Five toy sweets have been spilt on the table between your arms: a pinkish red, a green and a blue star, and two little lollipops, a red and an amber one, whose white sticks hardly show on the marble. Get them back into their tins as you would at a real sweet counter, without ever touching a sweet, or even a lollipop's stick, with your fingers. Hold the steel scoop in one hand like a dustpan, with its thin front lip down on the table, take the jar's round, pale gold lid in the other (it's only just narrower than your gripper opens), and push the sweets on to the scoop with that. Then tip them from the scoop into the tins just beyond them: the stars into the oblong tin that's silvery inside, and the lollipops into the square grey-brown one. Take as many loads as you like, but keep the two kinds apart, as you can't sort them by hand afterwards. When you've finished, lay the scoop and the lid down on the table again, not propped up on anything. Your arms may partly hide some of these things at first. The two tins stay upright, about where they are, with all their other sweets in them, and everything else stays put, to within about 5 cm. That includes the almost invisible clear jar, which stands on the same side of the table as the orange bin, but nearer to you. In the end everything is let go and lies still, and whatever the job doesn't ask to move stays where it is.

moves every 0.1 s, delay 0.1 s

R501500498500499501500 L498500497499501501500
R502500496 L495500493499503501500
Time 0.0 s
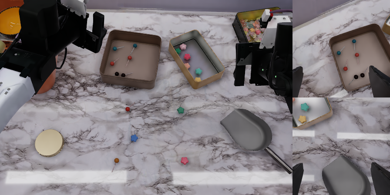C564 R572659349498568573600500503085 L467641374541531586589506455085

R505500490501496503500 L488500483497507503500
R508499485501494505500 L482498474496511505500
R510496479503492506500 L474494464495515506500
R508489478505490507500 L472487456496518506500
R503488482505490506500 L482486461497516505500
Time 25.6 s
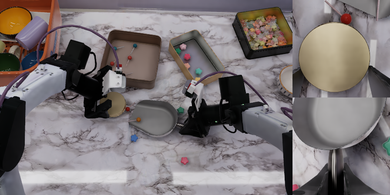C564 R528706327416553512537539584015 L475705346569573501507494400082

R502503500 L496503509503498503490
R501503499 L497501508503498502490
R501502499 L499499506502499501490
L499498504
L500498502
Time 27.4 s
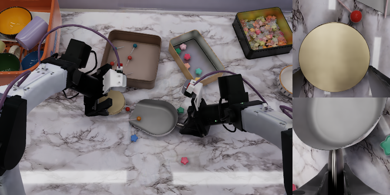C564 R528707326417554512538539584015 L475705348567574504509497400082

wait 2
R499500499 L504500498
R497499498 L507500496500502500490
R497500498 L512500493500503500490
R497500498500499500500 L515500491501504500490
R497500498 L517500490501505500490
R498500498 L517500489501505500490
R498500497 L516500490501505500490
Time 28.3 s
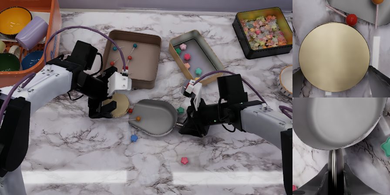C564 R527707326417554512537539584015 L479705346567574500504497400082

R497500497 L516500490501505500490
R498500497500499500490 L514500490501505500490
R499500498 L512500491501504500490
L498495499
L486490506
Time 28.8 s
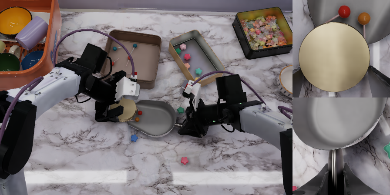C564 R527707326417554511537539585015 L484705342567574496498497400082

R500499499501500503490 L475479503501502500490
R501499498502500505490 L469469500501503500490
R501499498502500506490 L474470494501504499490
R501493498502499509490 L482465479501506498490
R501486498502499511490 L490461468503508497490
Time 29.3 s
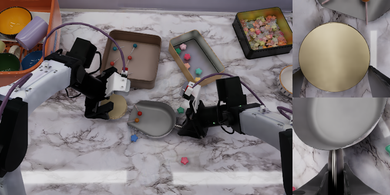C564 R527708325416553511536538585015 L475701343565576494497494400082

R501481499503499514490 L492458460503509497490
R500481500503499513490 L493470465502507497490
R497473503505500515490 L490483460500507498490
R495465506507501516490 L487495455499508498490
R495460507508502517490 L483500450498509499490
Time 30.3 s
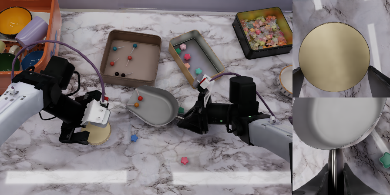C564 R525694331409531527539542582015 L465690318564576485480498402082

R489459527506514506490 L493499483499504498490
R486459533505518503490 L494499485499503498490
R485458540505521500490 L496497488500502497490
R488462538505519499490 L498497489
R487461544505521496490 L498497490
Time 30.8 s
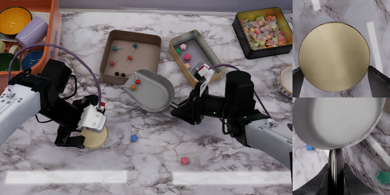C564 R519688338414532539550544574015 L464691317564575484478497402082

R488466545502523494490 L498497490
R485473548498525491490 L498497493
R484479549495525490490 L499498495
R488493545491523488490 L500500497
R493506539487521487490 L500501498
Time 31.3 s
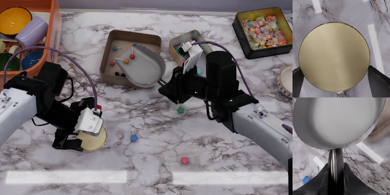C564 R511680352429544555571540558015 L464690314565574483477498403082

R499510529484516485490
R501506522483511485490
R502496517484508485490
R501490513485505486490
R500489510486504487490
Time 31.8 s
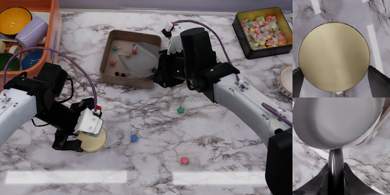C564 R509681360444566550582538543015 L464690314565574483477498403082

R500492507486503487490
R503498503489502490490
R504500502490502490490
R504500502490502491490
R501496506493502492490
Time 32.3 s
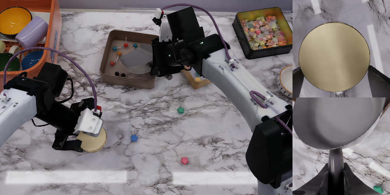C564 R508681362452578539586535537015 L464690314565574483477498403082

R499493508494501493490
R501494505493501492490
R501494504495501494490
R503497502497501495490
R506500497498501496490
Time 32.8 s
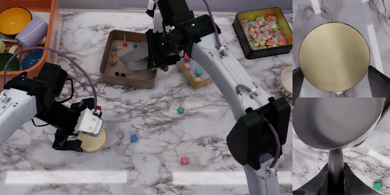C564 R507679364456583533588533534015 L464690314565574483477498403082

R505497500500501497490
R502495505503501498490
R501494507504501499490
R500494507504501500490
R500496505
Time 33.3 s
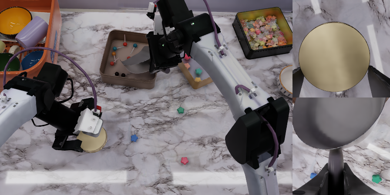C564 R508680363458585532589531533015 L464690314565574483477498403082

R499497504
R499497504
R499497503
R499497503
R499498502
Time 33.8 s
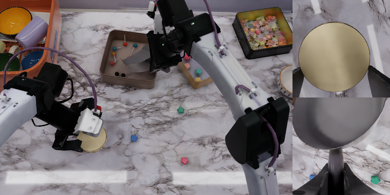C564 R508679363458584534589531533015 L464690314565574483477498403082

hold
hold
hold
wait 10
R502494496502499502490
R504489494506499504490
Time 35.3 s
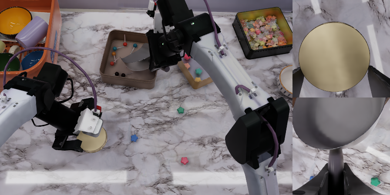C564 R508680363458584534589531533015 L464690314565574483477498403082

R507485490509499507490
R508475489514499510490
R509467491519498513490 L502500501
R509467492522498515490 L505500501
R514472490522497515490 L511500501500502501490
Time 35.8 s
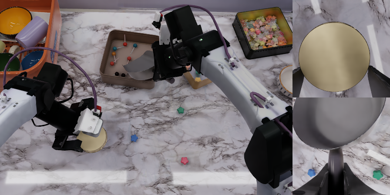C564 R512679355452579539587534537015 L464690314565574483477498403082

R516477488521496514490 L517500501
R519485484520495513490 L524500503500504500490
R519490481520494513490 L527500506501504500490
R513491488516495511490 L522500509501503500490
R513492488516494511490 L522500509502503500490
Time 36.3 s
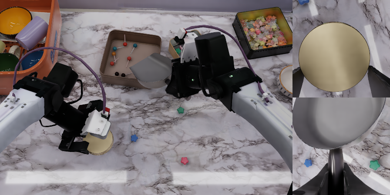C564 R521678343442564550581538545015 L470690313564574479473496404082

R514492487517493511490 L523500508502503500490
R514496485515494509490 L521500508502503500490
R518497480514493509490 L522501508502503500490
R517494481515492510490 L522501508501503500490
R519497478515492510490 L523501508502503500490
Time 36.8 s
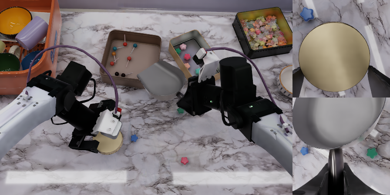C564 R529680334434553554575540553015 L477690313563574476469496405082

R521496472513492509490 L524500508502503500490
R520492471513491509490 L523500508502503500490
R521489468513490508490 L523500508502503500490
R523491466510489506490 L524501508502503501490
R523494463507488504490 L525501508502503501490
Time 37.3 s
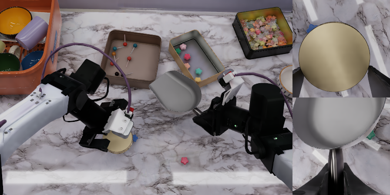C564 R539679324428541557570540560015 L483690313562573473465496406082

R522499461503488503490 L524501508502503501490
R521510456499487502490 L526501509502504500490
R521518452497487502490 L527502508502504500490
R514519458495488502490 L524502507502503500490
R513522458495488502490 L526502506502504500490
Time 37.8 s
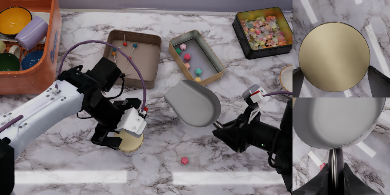C564 R550678313425538555566535566015 L491690314561574470460495408082

R511523457496487503490 L528501507502504500490
R513526455496487504490 L533500508502505500490
R513528455496488505490 L534501507502505500490
R510530453495487507490 L533502505501505501490
R508528452496487508490 L531502504501505501490
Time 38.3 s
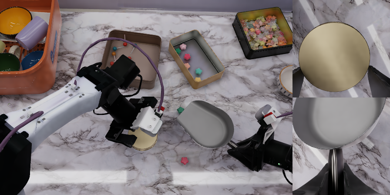C564 R561690301423543547562535570015 L503689316560573467454498411082

R500515462498489509490 L523503503501504502490
R499510464501489509490 L520505501500504502490
R501509465502490508490 L520507501500504502490
R503510466499492508490 L519507501500503502490
R505514464496493505490 L521516499500504502490
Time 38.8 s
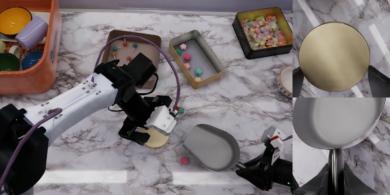C564 R567698292419542542557534575015 L510690317558573464450498413082

R502513462494492502490 L519522496500504502490
R500513461492493502490 L519525497501504501490
R494507467490494505490 L516520499502503500490
R487503472489495506490 L515518500503503499490
R484500476488496507490 L514518499503502499490
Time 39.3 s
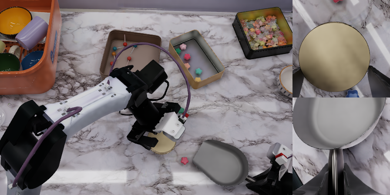C564 R573705286422550537555527579015 L514696315556573461446496416082

R483499478488498507490 L513521497502503500490
R484498480489499507490 L511524495
R484497483489500507490 L508523495
R485498484489501506490 L506521495
R485499485488501505490 L506519495501502501490
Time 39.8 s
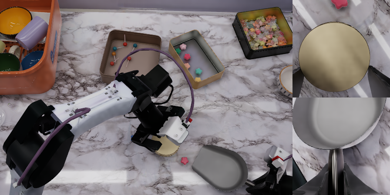C564 R573706284423553535555529579015 L516700314555573460444497417082

R485499485489500505490 L507518495
R485499486489500505490 L507518495
R485499485489500506490 L506517495
R485499485489501507508 L504515496
R485498485490501507500 L504512497
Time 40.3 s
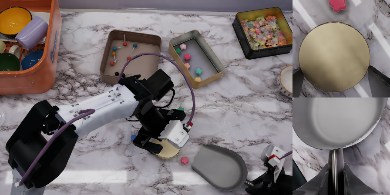C564 R572707284425556534556528578015 L517702312555573460443497418082

R485498485490501508500 L503511498
R485496485491500508500 L503511498
R486496487491500508500 L503511498
R488495489493500507500 L502510498
R489495491494500507500 L501507498
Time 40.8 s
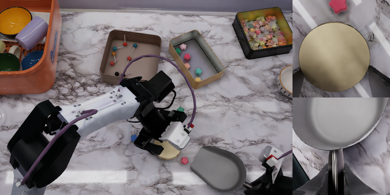C564 R571707282424556531556533576015 L518704312554574460443497418082

R492496493496500505500 L500503500
R495497496497500504500
R498498499
hold
hold
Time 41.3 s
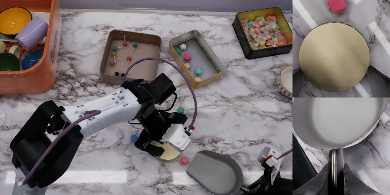C564 R568706280421553529554540575015 L518705312554574460443497418082

R501499502
R501500502
R501500502
R501500502
R501500502
R501500502
R501500502
R501500502
R501500502
R501500502
R502500502
R502500502
R502500502
R501500502
R501500502
R501500502
R501500502
R501500502
R500500501501499499500 L502499496500502500490
R498500500501498500500 L504499492
R496500499500496500500 L507499487500504500490
R495500498500495500500 L510499483500506500490
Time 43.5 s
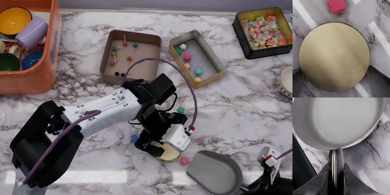C564 R568706280420554528552538576015 L519705310553574459442497419082

R494500498500495500500 L512499480500507500490
R495500498499495500500 L511499480500507500490
R495500498499495500500 L511499481500506500490
R494500497499495500500 L511499481501506499490
R495500498499496500490 L510499484501506499490
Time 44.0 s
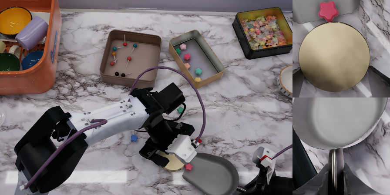C564 R566706279419554522546538580015 L523705302549574455435496424082

R496500498499496500490 L509499486501505499490
R498500498 L498494498503503502490
R499499498 L489489510505502504490
R500499498500500503490 L481478519505501503490
R501499498501500505490 L479466526505501501490
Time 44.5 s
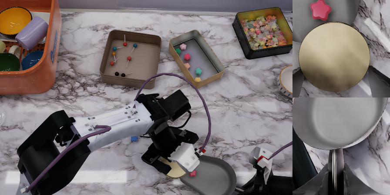C564 R565706279418554520544537582015 L522705300545576453433494426082

R501499498501500506490 L482464527504500499490
R495493501502500509490 L478459526504498499490
R488487503503500512490 L474457521504498498490
R485484504503501513490 L475459517504499498490
R476479509503503514490 L470466521504497498490
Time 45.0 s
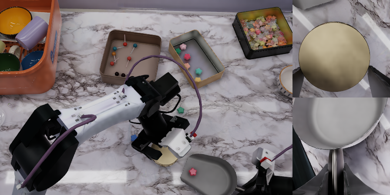C564 R564706280415548522542536583015 L513697308545577455436493424082

R469475513503503515490 L467475525504497498490
R465473515503503514490 L464483525503496498490
R463473517502507514490 L461487525503496498490
R461475519500509514490 L459489523503496499490
R465482516498510512490 L464490517502498499490
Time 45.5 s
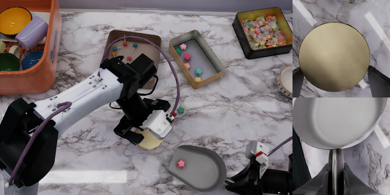C564 R553698285411538523537533587015 L501693318549577460441495419082

R472488514496510510490 L470490513502499499490
R479494515495510508490 L474491510502499499490
R481497515494509507490 L476491508
R481497515496507506490 L474491509502499499490
R482497517497507504490 L472490511502498499490
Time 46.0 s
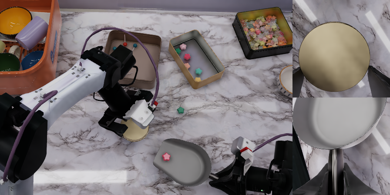C564 R543696287410535528540538583015 L492693324551577462444495417082

R480504521497507500490 L468492513502497499490
R479513524497508495490 L466495513502497499490
R479518527497509492490 L469505510
R482517530499511491490 L475513507
R488511532503512492490 L483515503
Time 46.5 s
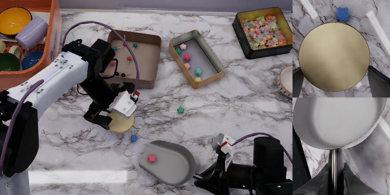C564 R534701288412541522541545579015 L481695329553576464449495414082

R491509530504511492490 L491516503503502500490
R494505529506510493490 L496517504504502500490
R495505526505508493490 L497518504503502500490
R496501525506507494490 L498516504503502500490
R498498526507507495490 L499514504502502500490
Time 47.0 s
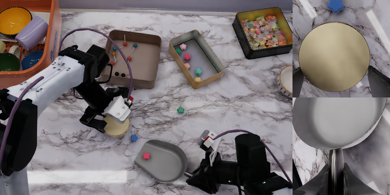C564 R531706290417550523548544576015 L479699329553577464448497415082

R499498523506507495490 L500515502
R500499522505506495490 L501516500501503501490
R500499520505506495490 L502516499501503501490
R501500519504505495490 L503515498501503501490
R502500517504505496490 L502512499
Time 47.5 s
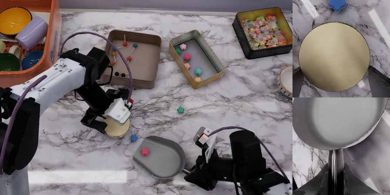C564 R530706292419553525550542575015 L480703329554577465447498415082

R502500516504505496508 L501510499
R502500515504505497500 L500508499
R502500515504505497500 L499508499
R501498514504504498500 L499507499
R500497512504503499500 L499507499
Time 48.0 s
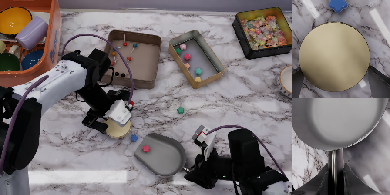C564 R531707294422556527554541574015 L480704329553577465447499416082

R499496509504502500500 L500506499
R498496506503500501500 L500504499
R498496503503499502500 L500502499
R498497502
R498497501
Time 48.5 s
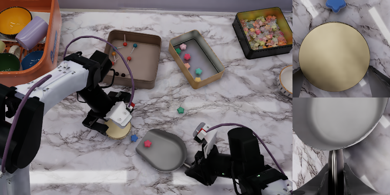C564 R531707296423556530556538574015 L480705328552577464445498416082

R499498499
R499499498
R499500497
R499500497
R500500497
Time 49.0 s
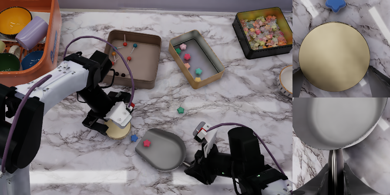C564 R531706297422555530555537574015 L480705328552577464445498416082

R500500498
R500501498
R500501498
R501501499
R501502499
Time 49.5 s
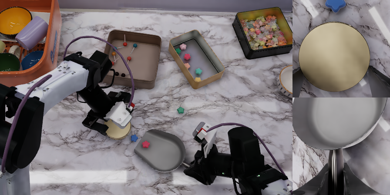C564 R530706296421554530554538575015 L480705328552577464445498416082

R501502499
R501501498
R501501499
R501501499
R501501498
R500501498
R500501498
R501501498
R501501499
R501501499
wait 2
R500501498 L504499497499502500490
R498501497 L507499495499503500490
R498501497499499499500 L512499490500505500490
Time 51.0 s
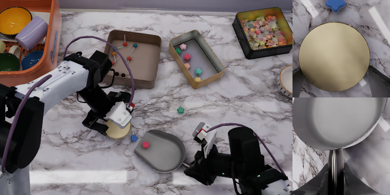C564 R530706296421554529554538575015 L480705328552577464445498417082

R498501498 L517499487500507500490
R498502498 L519499485500508500490
R498501499 L518499484499508500490
R497501499500499500500 L517499485499507500490
R497501499 L516500485500507500490
